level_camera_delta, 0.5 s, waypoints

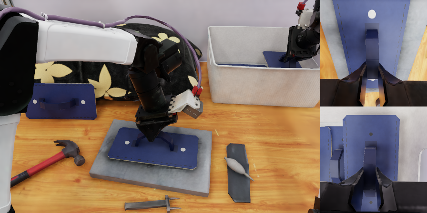R 448 444 743, 2 70 72, 100 4 -7, 20. L -25 477 422, 30 94 -15, -18 -10 -98, 20. Camera 549, -1 67 75, 100 2 0

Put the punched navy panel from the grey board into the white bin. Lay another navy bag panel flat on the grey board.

R499544500492502498480 L500500500500500500480
